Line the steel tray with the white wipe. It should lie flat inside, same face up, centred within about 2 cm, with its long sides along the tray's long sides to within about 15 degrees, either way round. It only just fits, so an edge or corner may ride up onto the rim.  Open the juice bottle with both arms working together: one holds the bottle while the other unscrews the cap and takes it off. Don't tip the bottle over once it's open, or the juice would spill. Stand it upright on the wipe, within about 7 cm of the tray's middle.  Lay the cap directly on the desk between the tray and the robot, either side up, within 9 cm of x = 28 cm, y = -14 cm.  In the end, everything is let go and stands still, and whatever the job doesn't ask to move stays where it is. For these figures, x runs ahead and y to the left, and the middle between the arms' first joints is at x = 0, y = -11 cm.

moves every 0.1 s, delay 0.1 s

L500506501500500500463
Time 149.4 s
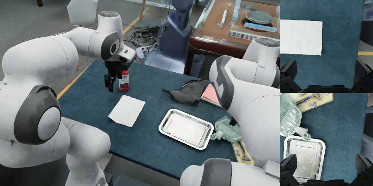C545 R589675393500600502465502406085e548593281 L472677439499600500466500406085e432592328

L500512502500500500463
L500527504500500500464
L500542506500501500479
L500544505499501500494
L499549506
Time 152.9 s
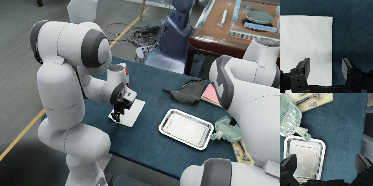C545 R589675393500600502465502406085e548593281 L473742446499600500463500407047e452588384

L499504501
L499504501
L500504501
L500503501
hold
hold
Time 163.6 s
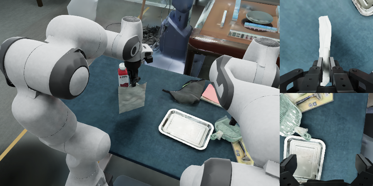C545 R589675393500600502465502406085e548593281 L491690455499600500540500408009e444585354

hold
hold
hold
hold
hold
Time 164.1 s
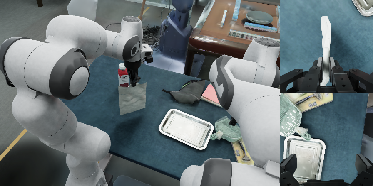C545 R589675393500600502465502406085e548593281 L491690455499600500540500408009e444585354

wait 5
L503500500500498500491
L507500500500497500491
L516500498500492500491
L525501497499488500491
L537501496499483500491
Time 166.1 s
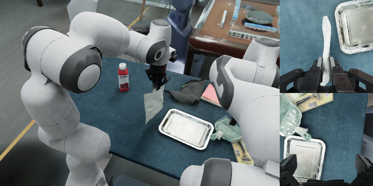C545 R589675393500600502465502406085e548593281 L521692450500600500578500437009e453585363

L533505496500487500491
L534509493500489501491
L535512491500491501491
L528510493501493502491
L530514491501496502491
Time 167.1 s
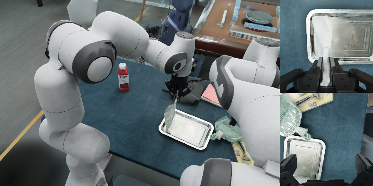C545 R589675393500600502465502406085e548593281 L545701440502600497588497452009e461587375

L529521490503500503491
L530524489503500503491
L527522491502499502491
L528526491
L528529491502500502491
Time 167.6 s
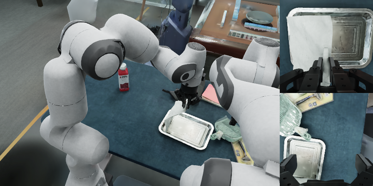C545 R589675393500600502465502406085e548593281 L556710434502600497588497452009e467590382

L525527493503500502491
L527529492503500502491
L528531491503500502491
L525528493503500502491
L526531494503500502491
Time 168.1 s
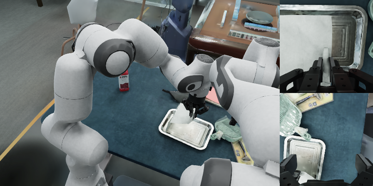C545 R589675393500600502465502406085e548593281 L566720428502600496588497452009e474595389

L526534495503500502491
L523530497504500502491
L521531498504500502491
L519529499504500502491
L516526501504500502491
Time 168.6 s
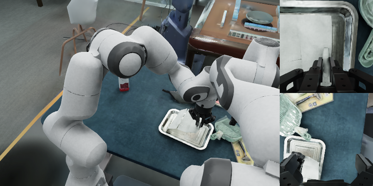C545 R589675393500600502465502406085e548593281 L574732423501600496588497452009e482602395

L512519503504500502491
L510516505504500501491
L508513506505500501491
L506511506505500501491
L505510505505500502491
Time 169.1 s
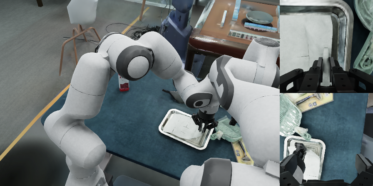C545 R589675393500600502465502406085e548593281 L578739421501600495588497452009e487607398

L505510505504500502491
L505510505504500502491
L504509506505500501491
L504508506505500501491
L503507506505501501491
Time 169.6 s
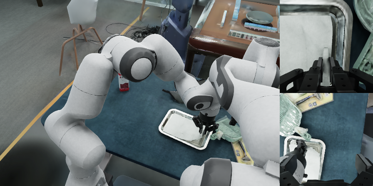C545 R589675393500600502465502406085e548593281 L579743421501600495588497453009e490609398

L502504506505501502491
L502503507505501502491
L501501507505500501491
L501501507505500501491
L501500507504500501491
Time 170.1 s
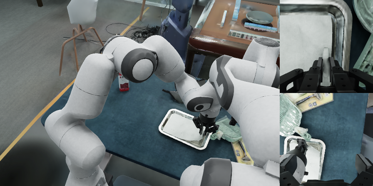C545 R589675393500600502465502406085e548593281 L580744420501600495588497452009e491610399

L500500507504500502491
L501500506504500501491
L500500503
hold
hold
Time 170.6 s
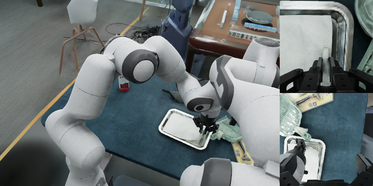C545 R589675393500600502465502406085e548593281 L580744422500600499588500452009e491610398

hold
hold
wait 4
L500499500499501500514
L500499500499501500513
L500499500499501500513
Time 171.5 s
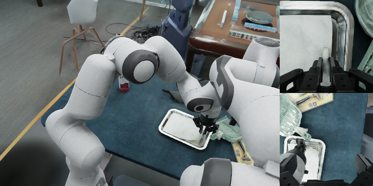C545 R589675393500600502465502406085e548593281 L580744422500600500588500452013e491610398

L500498500499501500505
L499491500499501500508
L498485500499501500508
L488476501498502499540
L478468503497503498540
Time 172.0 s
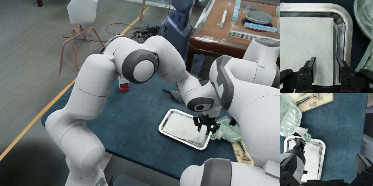C545 R589675393500600502465502406085e548593281 L580743423500600500588500452030e490610398

L463468504496505497540
L450471503495505495540
L443476501495505495530
L440481499495505494518
L440484498495506493505
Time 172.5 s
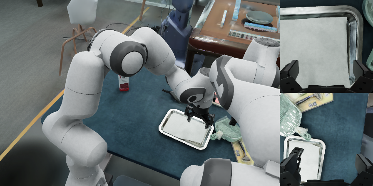C545 R589675393500600502465502406085e548593281 L570735427505600495584494447082e481603397

L441486498495506493500
L454488497496504494500
L454488499497504494500
L454488499497504493500
L450487500497505493500
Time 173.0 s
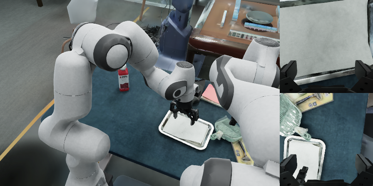C545 R589675393500600502465502406085e548593281 L554731429511599487579483442084e469596394

L456489501498504495500
L454489502499504495500
L453489501498504494500
L449488500497505494500
L455489499498504496500
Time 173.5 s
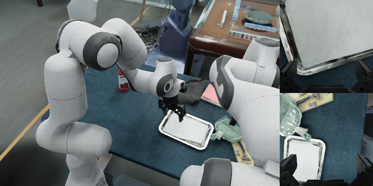C545 R589675393500600502465502406085e548593281 L540729432519596481573473437084e462592389

L454488500498504496500
L454487500498504495500
L450487500497505494500
L457489500498503496500
L456489503499503495500
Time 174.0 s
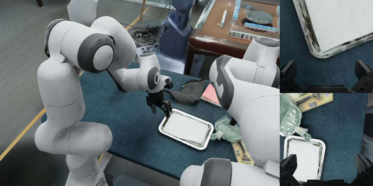C545 R589675393500600502465502406085e548593281 L525726435523594475567466434084e458589383

L456489504499503494500
L453488505499504492500
L463490503500503494500
L464491508503502492500
L466492512505502490500
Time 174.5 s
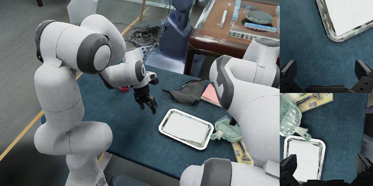C545 R589675393500600502465502406085e548593281 L510724439527592472560461431084e455587380

L465493515506502489500
L463494520509502487500
L464495524511501486500
L467496525513501486500
L467497528514501486500
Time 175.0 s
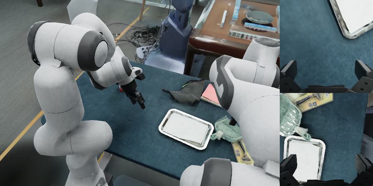C545 R589675393500600502465502406085e548593281 L497724449539589478551459424084e452587380

L468499530515501486500
L469500530514500487500
L469503532514500486500
L470504534514500485500
L473505536513500485500
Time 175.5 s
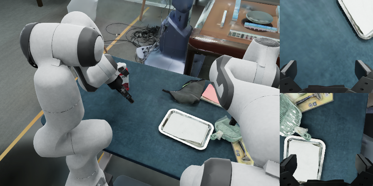C545 R589675393500600502465502406085e548593281 L485723460553584492542465416084e448587382

L473504538513501484500
L474504540513501484500
L475503540513501484500
L474503542513500484500
L473503543513500483500
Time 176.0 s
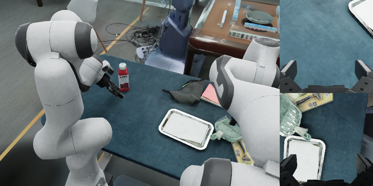C545 R589675393500600502465502406085e548593281 L473724472566575503534473410084e441590391

L474503542513500483500
L475503544514501483500
L476503547515501483500
L479503546514500484500
L482503548514500484500
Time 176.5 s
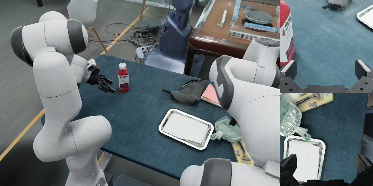C545 R589675393500600502465502406085e548593281 L462724485578561510527482405084e432597402

L486503547514500485500
L489502545513499486500
L492502536510499489500
L494501532509498490500
L496500528508498491500
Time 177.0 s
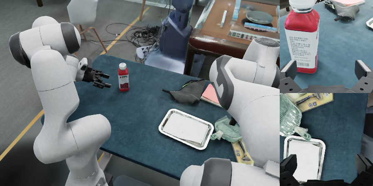C545 R589675393500600502465502406085e548593281 L457726498587548515522491403084e423606412

L496498525508498492500
L497498522507498492500
L498498517505498494500
L498498516505498494500
L498498516505498494500
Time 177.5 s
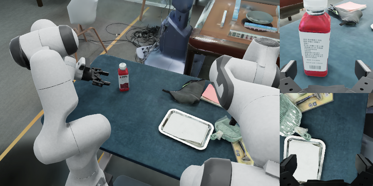C545 R589675393500600502465502406085e548593281 L455726504589542516520495402084e420611416

L498497516506498494500
L498498514505497495500
L498498514505497495500
L499498513504497495500
L500497512504497495500
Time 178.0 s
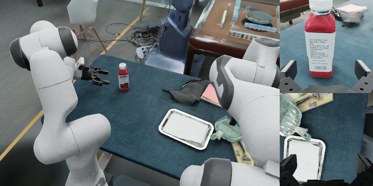C545 R589675393500600502465502406085e548593281 L454727506590539517520497402084e418613418

L500497510503497496500
L500497509503497496500
L501496508503497496500
L501496508503497496500
L500498506503497497500
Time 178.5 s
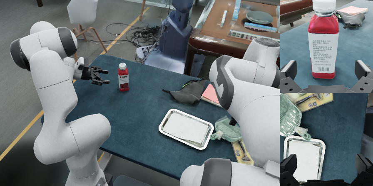C545 R589675393500600502465502406085e548593281 L454726508591537518520498402084e418614418

L500499504
hold
hold
hold
hold
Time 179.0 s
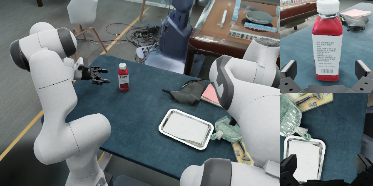C545 R589675393500600502465502406085e548593281 L454726509592534521522499403084e417615419

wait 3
L506502501499502500500
L512504502499504500500
L524507505499506501500
L533512507499508501500
L542515508499508502500
L546517508499506502500
L541517507498504503500
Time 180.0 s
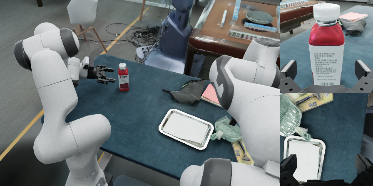C545 R589675393500600502465502406085e548593281 L464727511593532516517500401084e419617421

L534514506498502503500
L524511505498500503500
L517508505498500503500
L511507504499499503500
L508506504499499503500
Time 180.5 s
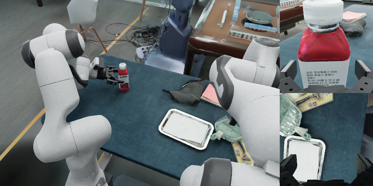C545 R589675393500600502465502406085e548593281 L476730512594532513514500401084e423620425

L505506504498499503500
L504506503498500503500
L503506502498500502460
L503506502498499502460
L503506502498499502460
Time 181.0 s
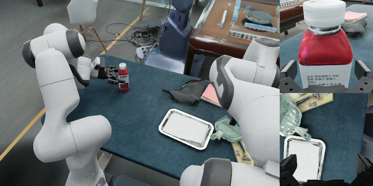C545 R589675393500600502465502406085e548593281 L477730513594533513514500401076e423620425

L503506502498500502460
L502506501498500503460
L502506501499500502460
L501506501499500502460
L500506500
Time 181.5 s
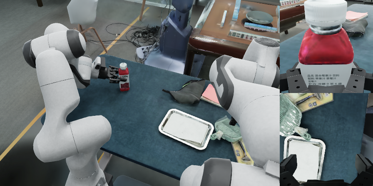C545 R589675393500600502465502406085e548593281 L478730513593533513514500401055e424620425

L499506499
L499506499
L499506499
L499502499
L499498499
L499489499
L499481499
L499475498
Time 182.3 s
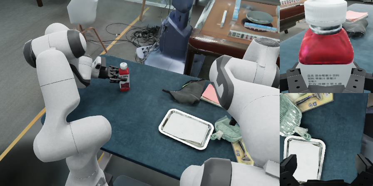C545 R589675393500600502465502406085e548593281 L478730514593534513514499401055e424620425

L498470498
L498468497
L497468495
L497471493
L498475492
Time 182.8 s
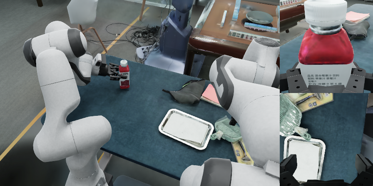C545 R589675393500600502465502406085e548593281 L478726516593535514515499401055e425618424

L498478490
L499481489
L499482489
L499482489
L499482489
L499482489
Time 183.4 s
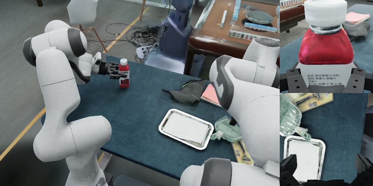C545 R589675393500600502465502406085e548593281 L478724516593535514515499401055e425616423

L498485492
L497490495
L497496498
L498501500
L499504501
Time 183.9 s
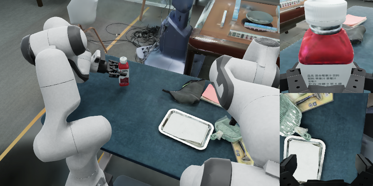C545 R589675393500600502465502406085e548593281 L478719513593535513514499401055e426612420

L500504502
L500503502
L500502503
L501502503
L501503503
L501502503
L501501503
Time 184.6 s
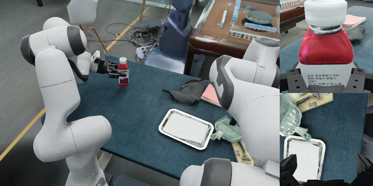C545 R589675393500600502465502406085e548593281 L477720512593535513515498401055e426613420

L501500504
L500499504
L500500503
hold
hold
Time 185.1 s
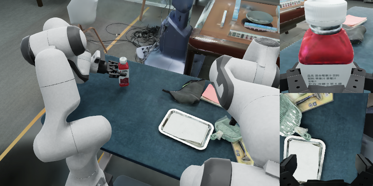C545 R589675393500600502465502406085e548593281 L477720513593535513515499401055e426613420

hold
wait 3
L504500495
L508500492
L518500482500502501490
L527500472
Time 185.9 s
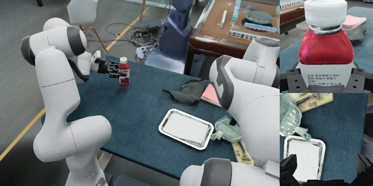C545 R589675393500600502465502406085e548593281 L479720513593534513514499401055e426613421

L523500474
L526499469499501502490
L527497467
L527496468500499503490
L531496464500499504490
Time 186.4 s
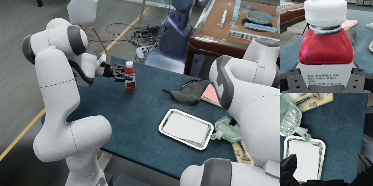C545 R589675393500600502465502406085e548593281 L488721505595532507508499400055e428612420

L533496462500499504490
L530496464500499504490
R499501502500501500479 L530496463500499504490
R497501504500503500479 L530497462500499504490
R496502505500504500481 L527497465500499504490
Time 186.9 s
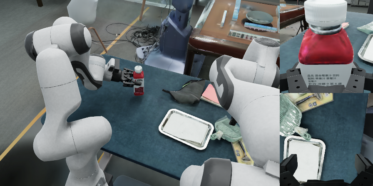C545 R589675393500600502464502407077e548593281 L501720494595531504504499400055e432608417

R493504510500508500494 L529498463500499504490
R489505516500511500500 L530498463501499505490
R488507519500511500500 L527498465501499505490
R486509525500514501500 L528498463501499505490
R484510530500517501500 L528498462500499505490
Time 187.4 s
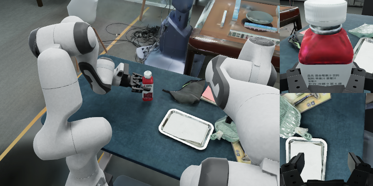C545 R586675395502600501456502410064e547592282 L514720482595531501501499400055e437604414

R485510531500517501500 L525498465500499504490
R485509533500518501500 L526498463500499505490
R485509535500519501500 L527499463501499505490
R486508534500518501500 L525499465501499505490
R485508534500518502500 L526499463501500505490
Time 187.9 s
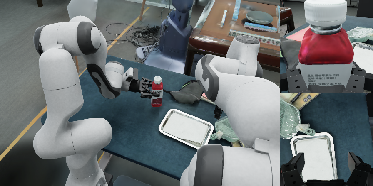C545 R580679403502600501438502422064e548590289 L526720471595531498498499400055e442602411

R484508535500519502500 L526499463501500505490
R486508534500518502500 L523499466501500505490
R485509535500518502500 L524500464501500505490
R484509536500519502500 L525500463501499505490
R484509534501518502500 L523500466501499505490
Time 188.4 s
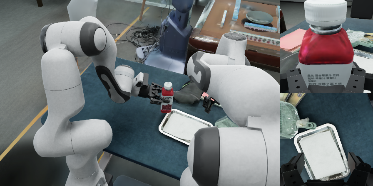C545 R574681412502600500422502437064e548587298 L538720459595531494494499400055e447600409

R483509535501519502500 L524502464501500505490
R482509535501519502500 L524503464501500505490
R483508533500518502500 L521504467501500505490
R483509534500518502500 L521507466501500505490
R483509534500517502500 L519508469501500505490
